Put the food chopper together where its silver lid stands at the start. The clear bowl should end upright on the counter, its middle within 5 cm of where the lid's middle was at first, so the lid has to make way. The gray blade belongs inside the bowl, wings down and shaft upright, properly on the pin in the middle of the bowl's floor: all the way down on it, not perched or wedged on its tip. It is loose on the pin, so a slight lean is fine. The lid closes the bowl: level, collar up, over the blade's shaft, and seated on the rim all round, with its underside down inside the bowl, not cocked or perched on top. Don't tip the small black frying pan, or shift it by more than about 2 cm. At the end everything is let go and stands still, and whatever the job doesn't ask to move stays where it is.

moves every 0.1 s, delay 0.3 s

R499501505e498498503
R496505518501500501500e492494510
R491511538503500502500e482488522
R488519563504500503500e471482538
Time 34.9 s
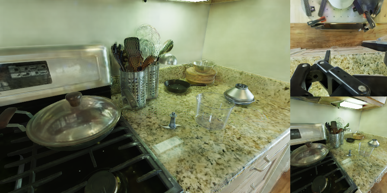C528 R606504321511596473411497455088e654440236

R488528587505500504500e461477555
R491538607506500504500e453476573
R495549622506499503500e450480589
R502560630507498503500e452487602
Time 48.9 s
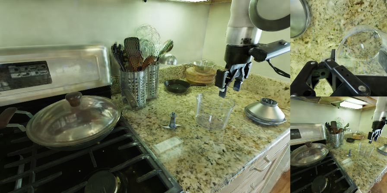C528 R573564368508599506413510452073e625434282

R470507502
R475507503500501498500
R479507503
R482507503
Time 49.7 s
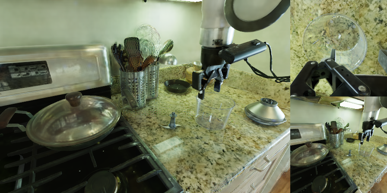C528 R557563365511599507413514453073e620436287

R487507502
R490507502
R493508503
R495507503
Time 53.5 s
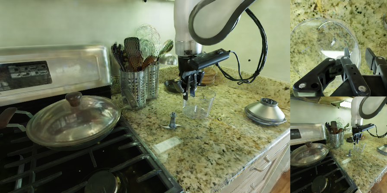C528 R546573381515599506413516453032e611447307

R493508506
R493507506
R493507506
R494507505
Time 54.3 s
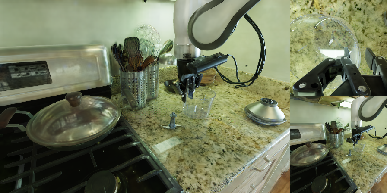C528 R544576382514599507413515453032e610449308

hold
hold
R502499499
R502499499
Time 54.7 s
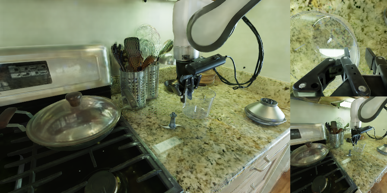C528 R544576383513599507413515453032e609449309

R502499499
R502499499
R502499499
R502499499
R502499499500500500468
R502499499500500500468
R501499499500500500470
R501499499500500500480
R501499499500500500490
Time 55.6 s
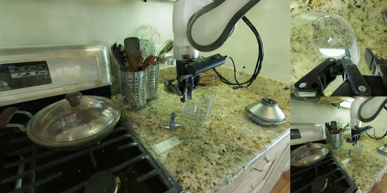C528 R544576383513599507413515453021e609449309

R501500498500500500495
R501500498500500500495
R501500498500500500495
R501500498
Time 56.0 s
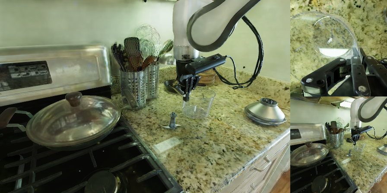C528 R544576383513599507413515453006e609449308

R501500498
R501500498
R501500499
R505484501
R510468504
R523467510
R535471514
R544480516
R535489511497499500495
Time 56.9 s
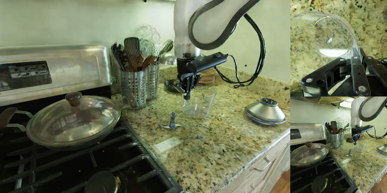C528 R545574384513599508413515454006e611448307

R535495511497499500495
R533497512497498501495
R537497515497498501495
R528496512498498502495
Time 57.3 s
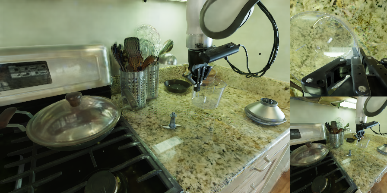C528 R558568390514599509412517455006e616445305

R530496515499498502495
R530496516499498503495
R535496518499497503495
R526496515500498503495
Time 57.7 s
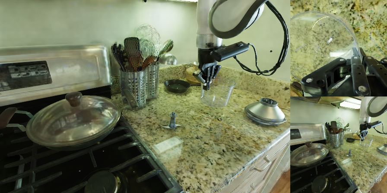C528 R569568393516599507412517455005e619444305

R529496517500498503495
R530496517500498503495
R535496520500497503495
R526496516500497503495
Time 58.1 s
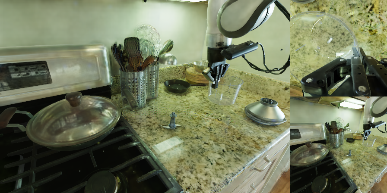C528 R578568398516599507412517455005e621443305

R528496517500497503495
R530497518500498503495
R534497521500498503495
R527497517500498503495
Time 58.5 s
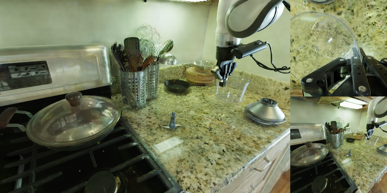C528 R590568403515599507412517455005e624443305

R526501518500498503495
R522504517500497503495
R519507517500497503495
R517509517500497503495
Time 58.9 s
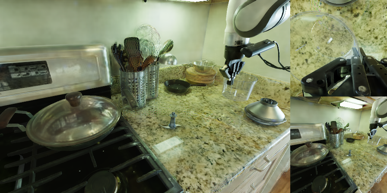C528 R600568407515599507412517455005e627443306

R510508515500498503495
R504512513500498503495
R499513511500498503495
R497514510500497502495
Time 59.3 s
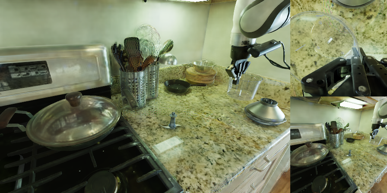C528 R607569409515599507412517455005e628443307

R497515510500497502495
R498514510500497502495
R498514511500498502495
R499513511
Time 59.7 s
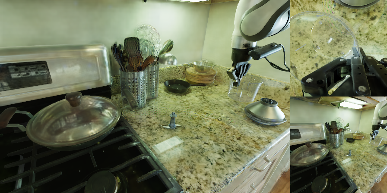C528 R608572409515599506412516455005e628444309

R499510511
R498507511
R498505511501497501495
R498503511501497501495
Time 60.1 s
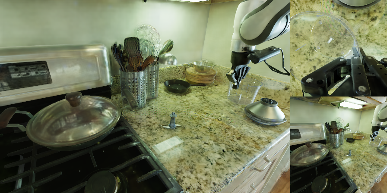C528 R608575409514599506412515455005e628445310

R498502510
R499502509
R498501507
R498501504
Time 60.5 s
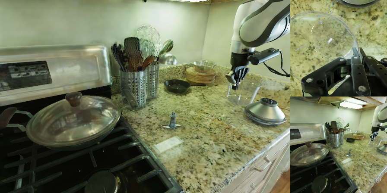C528 R608576410514599507413515454005e628446311

hold
hold
R499499498
R500499498
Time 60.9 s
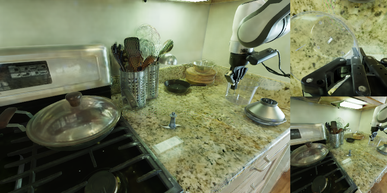C528 R608577413513599507413515453005e628447313

R500499498
R500499498
R500499498
R500499498
R500499498
R500499498
R500499498500500500540
R500499498500500500540
R500499498500500500540
R500499498500500500533
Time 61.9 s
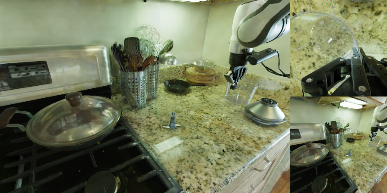C528 R607577413513599507413515453007e628447313

R497482496500500500524
R493464494500500500515
R482463486499500500506
R471467478498500501500
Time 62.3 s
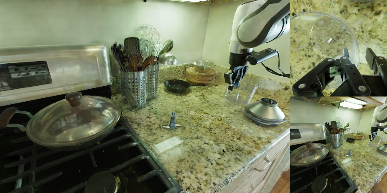C528 R607576413513599507413515453043e628446312

R463478472
R472490476
R473499474498502501500
R473503473498503501500
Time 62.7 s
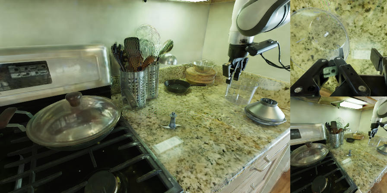C528 R601567411511599508413514452050e627444308

R468504471497503502500
R474502475498503501500
R472501475498503501500
R471500474498504501500
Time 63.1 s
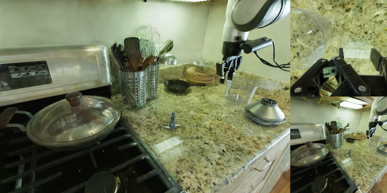C528 R590565404509599506414510450050e625442304

R466500471498504501500
R474500475499503500500
R472500474499503500500
R471500473498503501500
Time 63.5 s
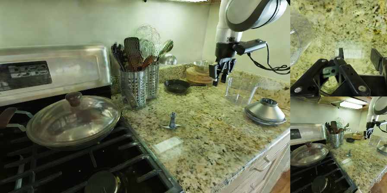C528 R581566399506600504414508450050e624442303

R467501472498504501500
R475500477498504501500
R474501476499504501500
R472501475498503501500
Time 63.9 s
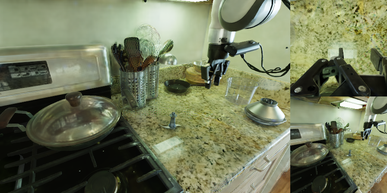C528 R569566391504600503414505450050e621441301

R467502472498503501500
R474501477499503500500
R472503476499504500500
R471505476499504501500
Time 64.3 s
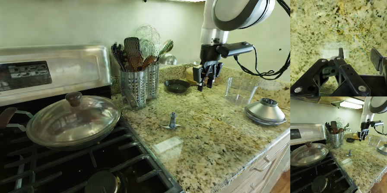C528 R559566385502600501413502450050e619441300

R466507475498504501500
R473507480499503501500
R470511480499503500500
R469513482499503500500
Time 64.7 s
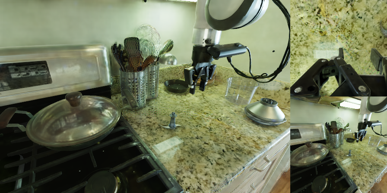C528 R551566379500600501413501450050e617441299

R466515482500504500500
R467515486500503500500
R470514491501503500500
R475512496501503500500
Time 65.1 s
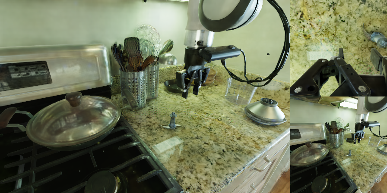C528 R541568370500600499413499450050e615442299

R479512500502503500500
R482511502502503499500
R484510502502503499500
R485509502502502499500
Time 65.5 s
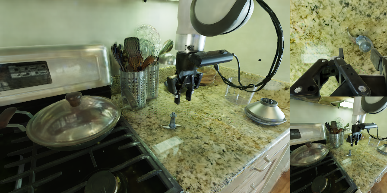C528 R534570365500600498413499451050e612443299

R486509502
R487509503
R488509503502503500500
R490508504502503500500
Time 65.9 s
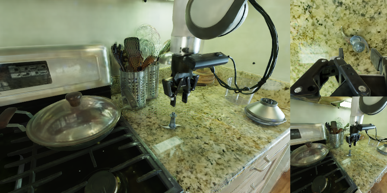C528 R531571364500600498413499451050e610444300

R492507505502503500500
R493506506
R494506506
R495506505
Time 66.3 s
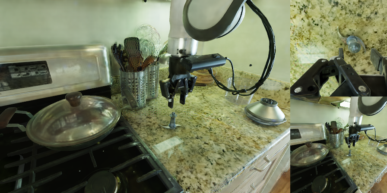C528 R529571363500600498413499451050e610445301

R497505504
R498503503
hold
hold
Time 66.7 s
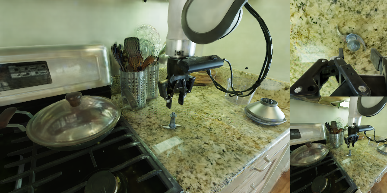C528 R528572364500600500412500452050e609445302

R502498500
R502498499
R502499499
R502499499
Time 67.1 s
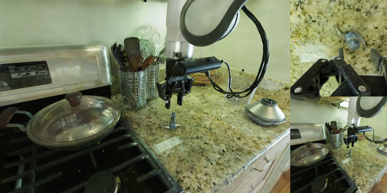C528 R527573365500600500412500453050e608446303

R502499499
R502499499
R502499499
R502499499
R502508498
R502516498
R502523498
R501527498
R500526499
R500520501
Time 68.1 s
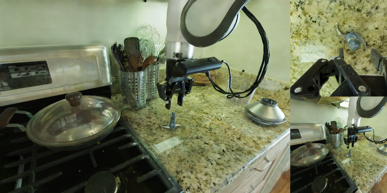C528 R528575364500600500412500452050e608447303

R500516502
R500514502
R500513502
R500514501
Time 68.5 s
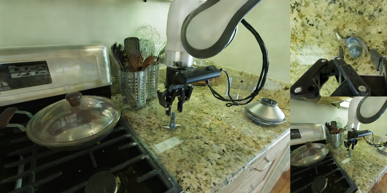C528 R528581364500600499412500452050e607448306

R500515501
R499514500
R499512500
R499509500
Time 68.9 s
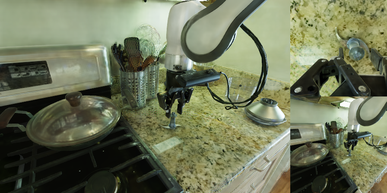C528 R528583364500600499412500452050e606449307

R499506501
R499505501
R499504501
R500504500
